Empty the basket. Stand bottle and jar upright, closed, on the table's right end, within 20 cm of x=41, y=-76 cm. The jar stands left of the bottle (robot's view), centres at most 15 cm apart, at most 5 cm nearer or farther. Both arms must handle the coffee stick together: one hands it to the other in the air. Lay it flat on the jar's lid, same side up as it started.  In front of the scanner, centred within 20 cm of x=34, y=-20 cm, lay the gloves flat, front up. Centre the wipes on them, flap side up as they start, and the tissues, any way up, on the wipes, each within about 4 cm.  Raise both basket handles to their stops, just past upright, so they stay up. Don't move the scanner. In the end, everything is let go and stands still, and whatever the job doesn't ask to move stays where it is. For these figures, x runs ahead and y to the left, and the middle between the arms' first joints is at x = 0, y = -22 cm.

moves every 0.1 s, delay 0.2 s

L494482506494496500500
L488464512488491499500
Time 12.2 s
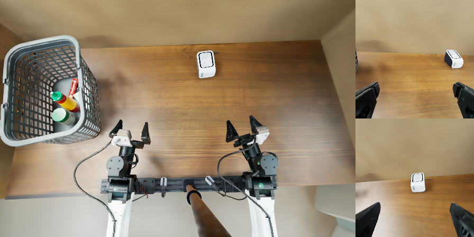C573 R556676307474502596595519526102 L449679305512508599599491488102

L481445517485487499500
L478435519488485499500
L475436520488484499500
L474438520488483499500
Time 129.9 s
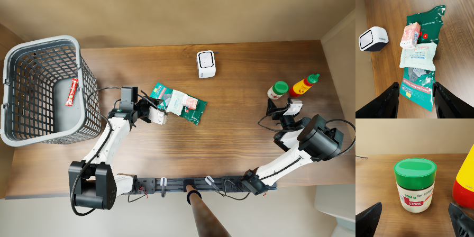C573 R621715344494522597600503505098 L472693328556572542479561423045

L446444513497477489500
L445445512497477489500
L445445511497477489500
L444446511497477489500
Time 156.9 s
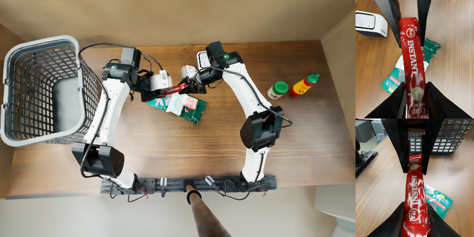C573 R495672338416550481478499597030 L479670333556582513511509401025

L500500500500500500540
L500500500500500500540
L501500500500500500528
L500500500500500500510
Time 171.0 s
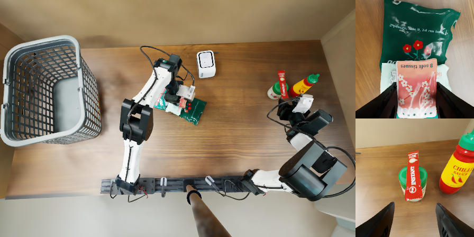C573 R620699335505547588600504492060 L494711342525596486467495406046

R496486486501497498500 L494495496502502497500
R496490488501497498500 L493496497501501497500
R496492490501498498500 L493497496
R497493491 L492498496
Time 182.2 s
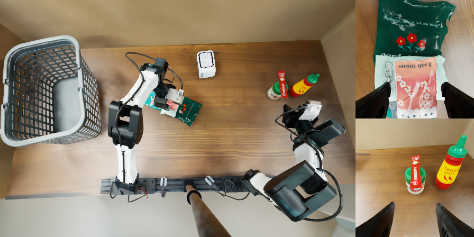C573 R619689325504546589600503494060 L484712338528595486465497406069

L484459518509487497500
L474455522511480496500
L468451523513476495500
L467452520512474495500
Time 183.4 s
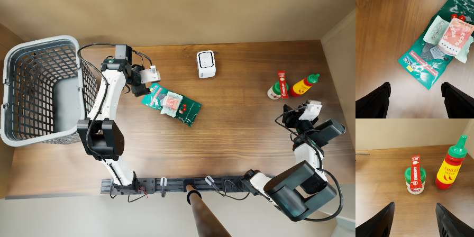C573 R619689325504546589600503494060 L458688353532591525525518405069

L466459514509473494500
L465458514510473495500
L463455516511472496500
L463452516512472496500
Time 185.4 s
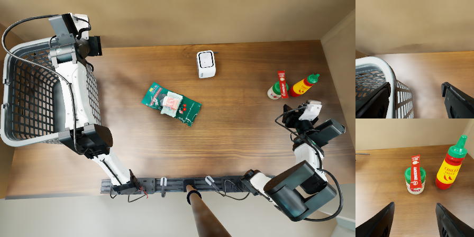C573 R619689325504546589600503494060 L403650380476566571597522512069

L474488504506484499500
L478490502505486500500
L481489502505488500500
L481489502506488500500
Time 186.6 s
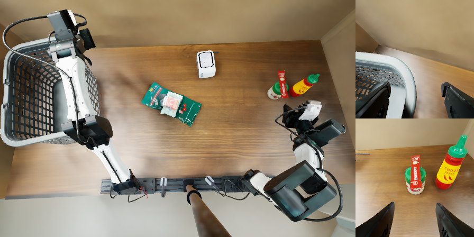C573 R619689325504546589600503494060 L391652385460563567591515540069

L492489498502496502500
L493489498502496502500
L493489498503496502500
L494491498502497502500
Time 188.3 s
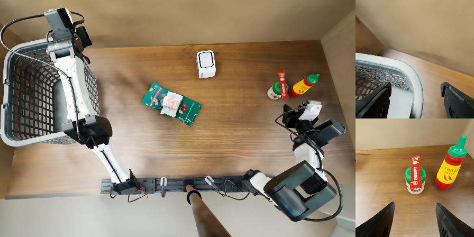C573 R619689325504546589600503494060 L388649386456559568588515544065

L501509497500500500494
L501508495499500499494
L501503494500500500494
L501496494501500500494
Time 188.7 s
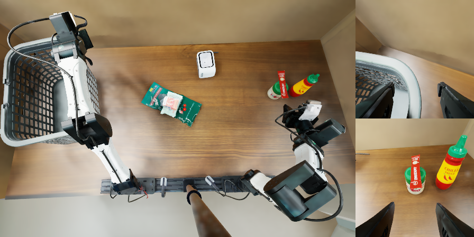C573 R619689325504546589600503494060 L388656386456561566589516544057

L501496493500500500494
L501494493501500500494
L501494493501500500494
L501494493500500500494
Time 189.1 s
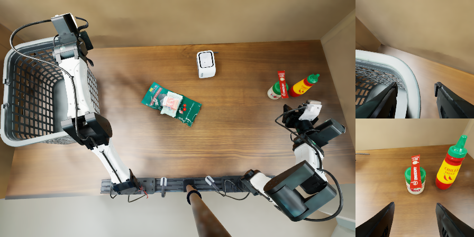C573 R619689325504546589600503494060 L388656387456561566589516544048

L502493494501500500494
L501493495501500500494
L501496496500500500495
hold
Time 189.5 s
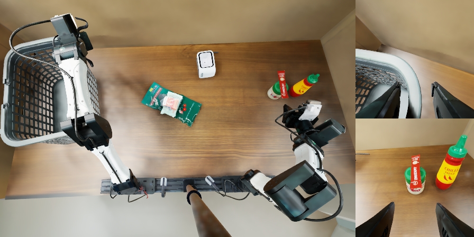C573 R619689325504546589600503494060 L388655386456560567588516544040

L500503500
L500504500
L500504500
L500504500
L501503500
L500503500
L500502501
L500502501
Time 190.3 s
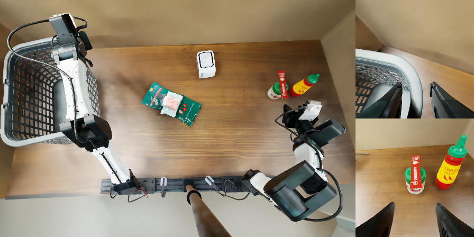C573 R619689325504546589600503494060 L389654385456560567588516544037

hold
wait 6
L500502501500500500495
L500503501500500500495
L500503501
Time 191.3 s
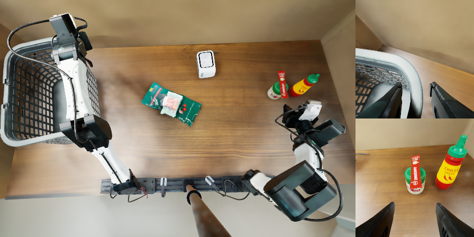C573 R619689325504546589600503494060 L389654385456560567588516544035

L500504501
L500503501
L500504501
L500504500
L500504500
L501504500
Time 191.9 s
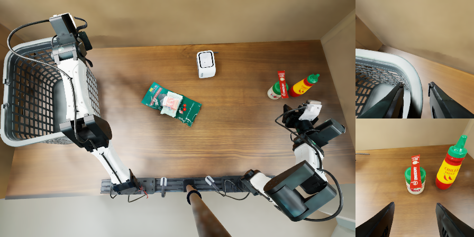C573 R619689325504546589600503494060 L389654385456560567588516544032

hold
hold
hold
hold
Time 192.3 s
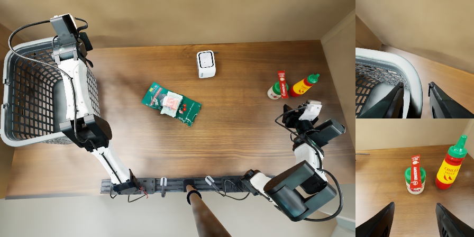C573 R619689325504546589600503494060 L389655385456560567588516544032

L500499500500500500495
L500499500500500500495
L500499500501500500492
L500499500501500500492
L501499500500501499492
L502500499500501499492
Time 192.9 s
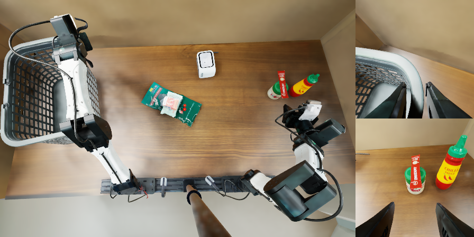C573 R619689325504546589600503494060 L388655385455560566588516545024

L502499500500501499495
L502499500500501499495
L502499500500501499506
L502499500
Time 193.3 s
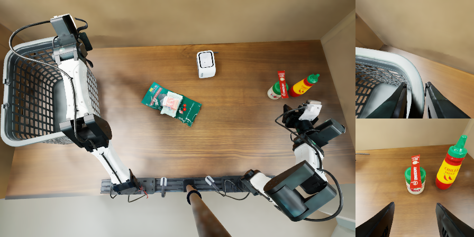C573 R619689325504546589600503494060 L388655385455560566588516545023

L502499500
L502499500
L502499500
L502499500
L502498500
L501499500
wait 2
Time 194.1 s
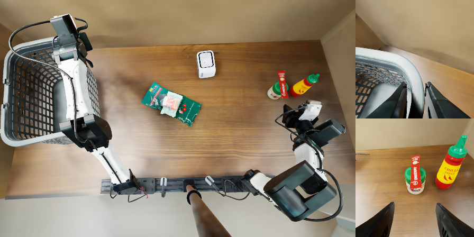C573 R619689325504546589600503494060 L388655385455560566588516545023

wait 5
L501498500500500500514
L501496500500500500509
L499494502
L496492502502498503500
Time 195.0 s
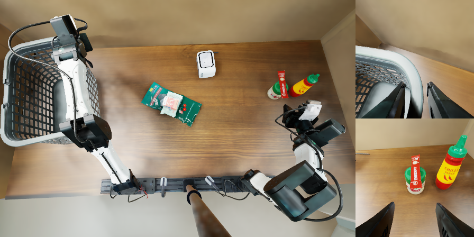C573 R619689325504546589600503494060 L389657384459563566589514542034

L495494502502497503500
L495495501501497503500
L495495501501497503500
L495495502501497503500
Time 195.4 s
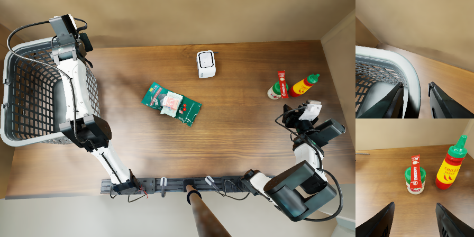C573 R619689325504546589600503494060 L390656384459562567590514542033

L496497502501498503500
L496501501500498503500
L497504500
L498506499
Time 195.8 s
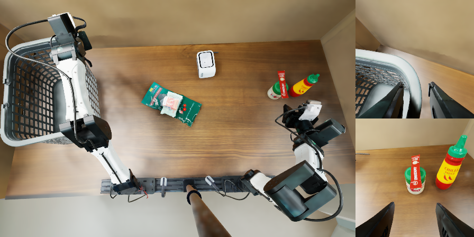C573 R619689325504546589600503494060 L389653385457560568589514544033

L498506499
L499506500
L500506500
L501506500
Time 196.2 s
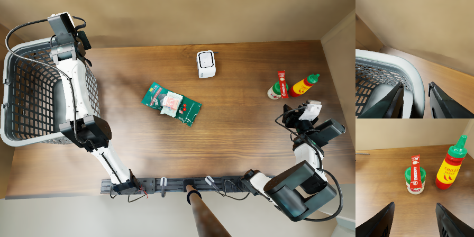C573 R619689325504546589600503494060 L388653385456559567588515545033

L501506500
L501506500
L500505500
L500504500
L500503501
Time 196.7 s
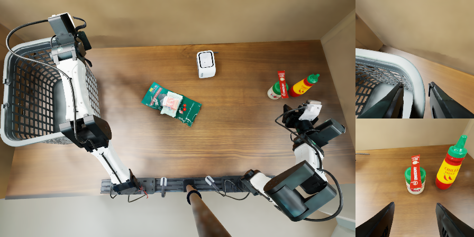C573 R619689325504546589600503494060 L388654384456560567588515545033

hold
hold
hold
L500500501500500499495
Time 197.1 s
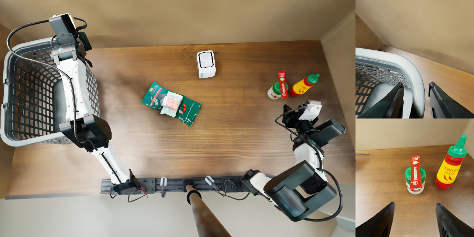C573 R619689325504546589600503494060 L388654384456560567588516545033

L500501501500500499495
L501500501500500499492
L501499501501500500492
L501498500501500500492
L500498500501500500492
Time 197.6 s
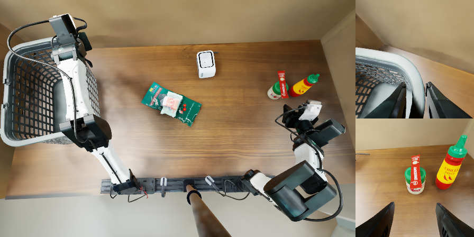C573 R619689325504546589600503494060 L388655385456560566588516544024

L500498500501500500495
L500498500501500500495
L500498500500500500506
hold
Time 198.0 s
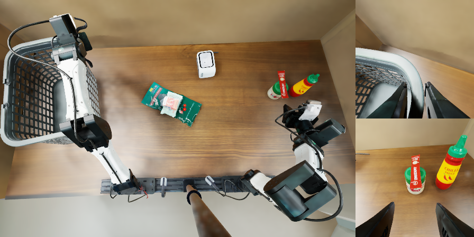C573 R619689325504546589600503494060 L388655385456560567588516544023

L500498500
L500498500
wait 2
L500498500
hold
L500498500
L500498500
L500498500
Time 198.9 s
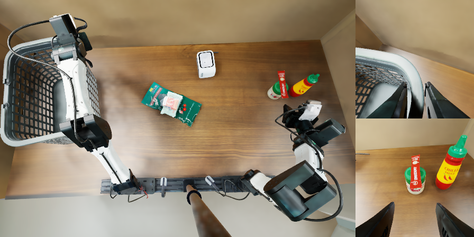C573 R619689325504546589600503494060 L388655385456561566588516544023

hold
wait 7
L500498500501500500514
L500498500501500500508
hold
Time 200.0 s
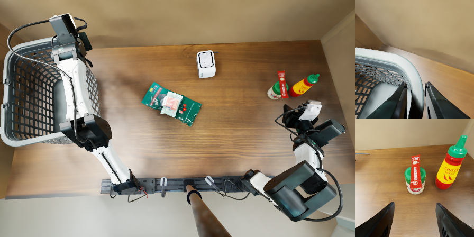C573 R619689325504546589600503494060 L388655385456561566588516544025

hold
hold
hold
hold
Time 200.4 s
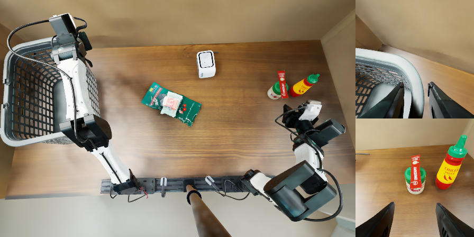C573 R619689325504546589600503494060 L388654385456560567588515544031

L500500499
L500499499
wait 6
L501498500
hold
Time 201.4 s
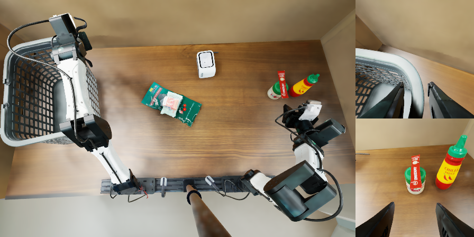C573 R619689325504546589600503494060 L388654385456560567588516544031

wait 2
L500499500500500500495
L500499500500500500495
L500499500500500500492
L500501500500500500492
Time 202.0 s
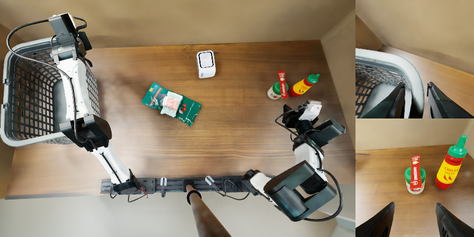C573 R619689325504546589600503494060 L388654385456560567588515544026

L500501500500500500492
L499501499500499500492
L499501500500499500495
L499502499499499500495
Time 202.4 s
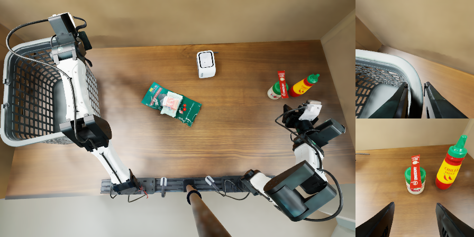C573 R619689325504546589600503494060 L389654385457560567589515544020

L499502499499500501506
L498501500
L499502499
L499502500
L499502500
L499502500
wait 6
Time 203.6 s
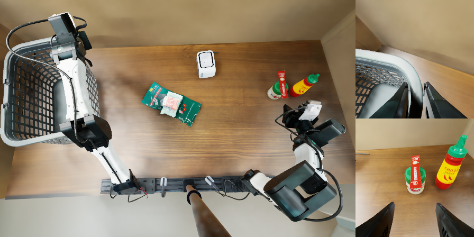C573 R619689325504546589600503494060 L389654385456560567589515544019

hold
hold
L500502500
L500503500500499499506
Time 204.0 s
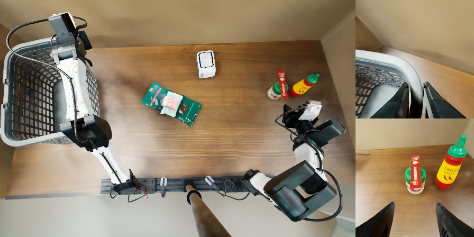C573 R619689325504546589600503494060 L389653385456560567589516544018

L500502500
L500503499
L500503499500500498506
L500503499
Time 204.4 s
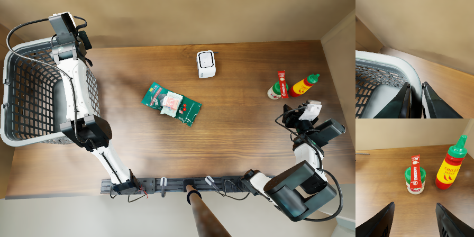C573 R619689325504546589600503494060 L388653385456559567588516544014

L501504499500500498506
L501504500
L501504499499500498506
L501504500
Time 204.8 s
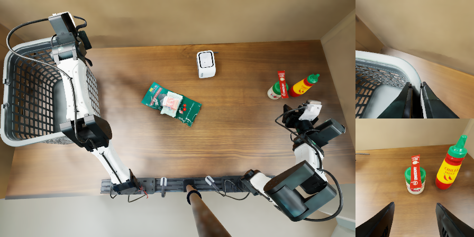C573 R619689325504546589600503494060 L388653385455559567588517544010

L501504500500500498506
L502503500
L502504500499501499506
L503504500
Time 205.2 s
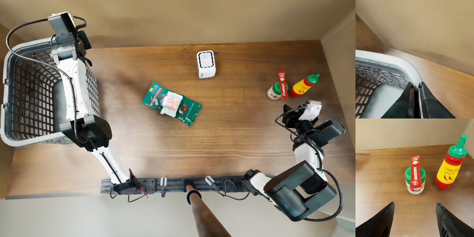C573 R619689325504546589600503494060 L388653385454559567588516545005

L503504501499501499506
L504504501
L504504501499501499506
L504503501
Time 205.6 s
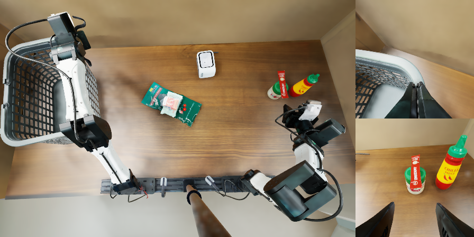C573 R619689325504546589600503494060 L387653384454559567587516546001

L503504502
L503503502500501499534
L503503502500502499534
L503503501499501500517
L501497503
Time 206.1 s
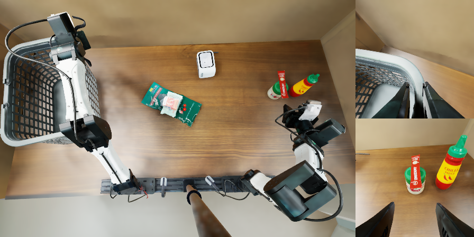C573 R619689325504546589600503494060 L388654384455560566588515545025

L499493503
L497493502
L497493502
L498493502
L498495502
L497496501
L498498500
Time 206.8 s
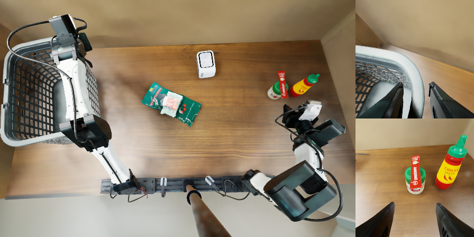C573 R619689325504546589600503494060 L388655384457561566588515544033

hold
hold
L499500498
L499500498
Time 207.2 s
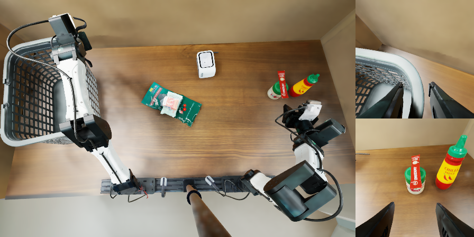C573 R619689325504546589600503494060 L388654385456560567588515545033

L499500498
L499501498
L499501498
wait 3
L500498499
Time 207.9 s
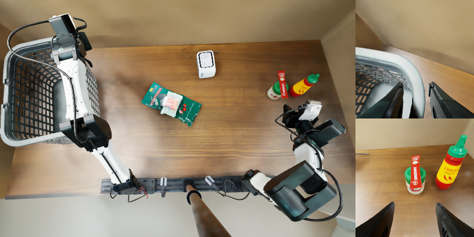C573 R619689325504546589600503494060 L388655385456560566588515545033

L500497499
L500497500
L501497500
L500497500
L500497500
L500497500
L500497500
L500497500
L500497500
L500497500
L500497500
L500497500
L500497500
L500497500501500500495
L500497500501500500495
L501497500501500500492
L501497500501500500492
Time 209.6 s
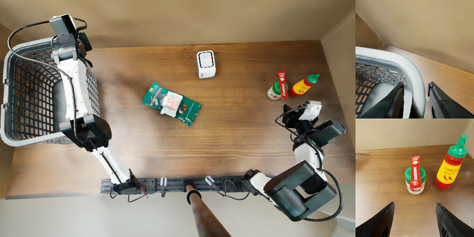C573 R619689325504546589600503494061 L388655385456561566588516545030

L500497500501500500492
L500498500501500500492
L500498500501500500495
L500498500500500500495
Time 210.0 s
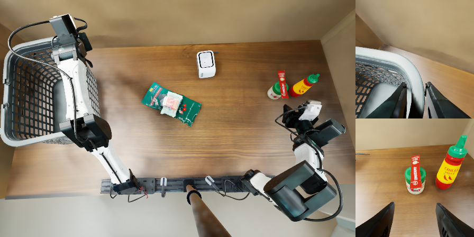C573 R619689325504546589600503494061 L388655385456561566588515545023

L500498500500500500506
L500497500
L500498500
L500498500
L500498500
L500498500
hold
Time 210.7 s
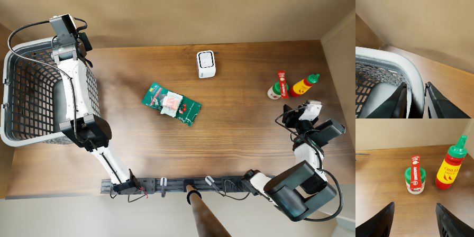C573 R619689325504546589600503494061 L388655385456561566588515545023

hold
hold
hold
L500501501501500500514
L500502501501500500508
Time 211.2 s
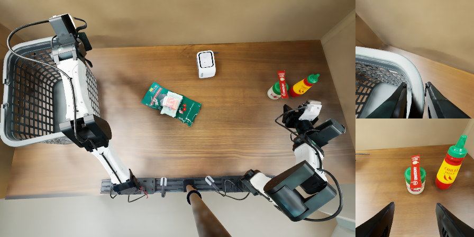C573 R619689325504546589600503494061 L388655384456561566588516545023

L502502496500505498500
L504503490498510495500
L505504490498510495500
L504505488498511495500
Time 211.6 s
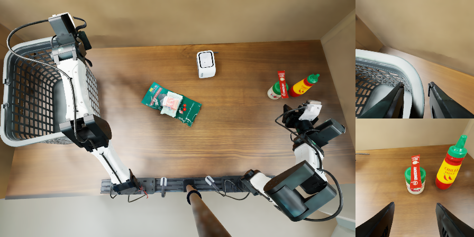C573 R619689325504546589600503494061 L388654385457559568589515544032

L505511488497512494500
L507513489497512494500
L507513489497513494500
L507511489497513494500
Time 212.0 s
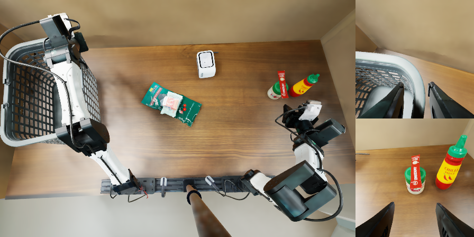C573 R619689325504546589600503494061 L389651382465560572593511536032

L507510488498514494500
L507511490497511495500
L507512492497507496500
L506513494497505497500
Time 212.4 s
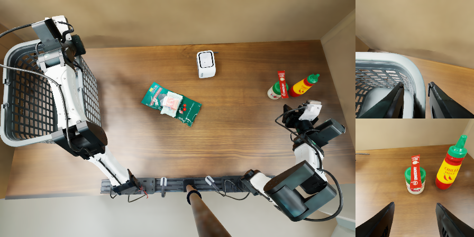C573 R619689325504546589600503494061 L389651380476561576597506525032

L505513494497503497500
L504512495497503498500
L503511494497502498500
L501509496498502498500
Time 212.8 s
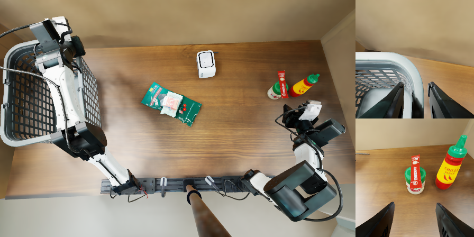C573 R619689325504546589600503494061 L390652380479561576597505522032

L500506497
L499503498
hold
hold
